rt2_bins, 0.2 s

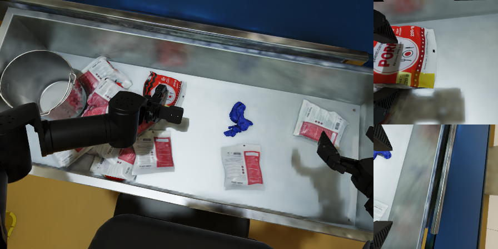R 377 -337 357, 78 23 -58, 29 -96 1, 108. L 468 160 30, 51 -4 -86, -86 8 -51, 76. Camera 159 3 991, 24 5 -97, 19 -98 0

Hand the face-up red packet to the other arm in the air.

0 128 128 128 128 128 128 0 130 128 128 127 127 129 76
